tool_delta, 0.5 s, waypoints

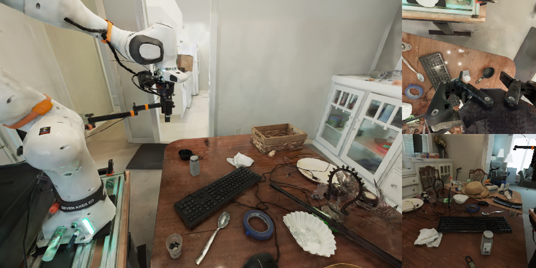R -162 260 687, -11 99 7, -35 -10 93, 88. Camera 609, 0 45 89, 100 1 0

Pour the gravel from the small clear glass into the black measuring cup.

R497411539505524497500
